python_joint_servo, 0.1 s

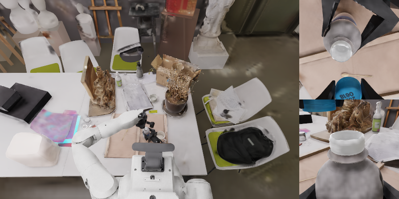R joints 7 -4 18 89 -1 7 26, 538 55 147, 70 71 -4, 71 -70 0, 60. L joints 61 40 -79 -99 -19 42 83, 536 87 238, 0 -1 -100, -96 28 0, 30. Camera -91 14 1552, 57 1 -82, 3 -100 1
right.servo_j([0.125, -0.070, 0.321, 1.548, -0.009, 0.126, 0.462])
right.gripper.move(0.060)
left.servo_j([1.059, 0.693, -1.387, -1.735, -0.340, 0.728, 1.454])
left.gripper.move(0.030)

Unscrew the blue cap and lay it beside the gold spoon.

right.servo_j([0.125, -0.070, 0.321, 1.547, -0.012, 0.126, 0.462])
right.gripper.move(0.083)
left.servo_j([1.051, 0.752, -1.385, -1.728, -0.332, 0.624, 1.435])
left.gripper.move(0.000)
